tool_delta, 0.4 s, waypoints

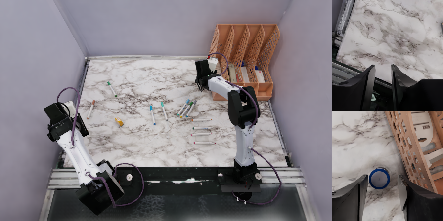R 230 903 702, 28 64 72, 94 -3 -34, 47. L -382 806 324, -23 87 45, 89 0 46, 25. Camera 959, 0 88 48, 100 0 0

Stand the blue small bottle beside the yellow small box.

R500491507503499500465 L500500500500500500501
